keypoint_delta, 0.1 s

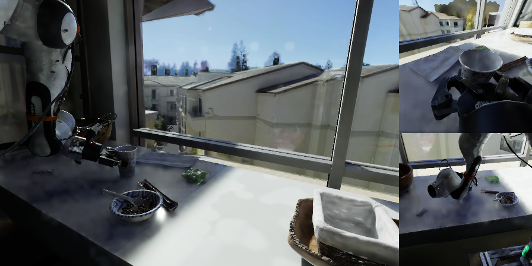R -287 314 843, 92 34 22, 23 0 -97, 87. Camera 374, 0 22 98, 100 -2 0

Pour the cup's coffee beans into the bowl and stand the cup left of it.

R479494489499500505502500497
